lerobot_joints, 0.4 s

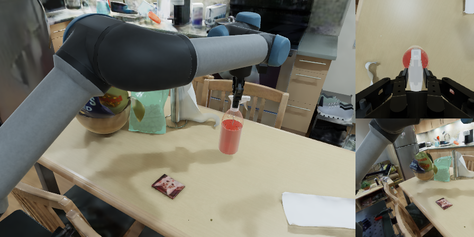R joints -197 -35 43 -97 -90 50, 836 -120 260, -1 1 -100, -92 -39 0, 29. Camera 2 -348 719, 73 41 -54, 50 -87 1
{"j1.pos": -197.4, "j2.pos": -35.2, "j3.pos": 42.8, "j4.pos": -97.0, "j5.pos": -89.7, "j6.pos": 49.7, "grip.pos": 34}

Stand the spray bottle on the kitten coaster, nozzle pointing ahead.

{"j1.pos": -197.4, "j2.pos": -35.7, "j3.pos": 43.1, "j4.pos": -97.1, "j5.pos": -89.7, "j6.pos": 49.6, "grip.pos": 0}
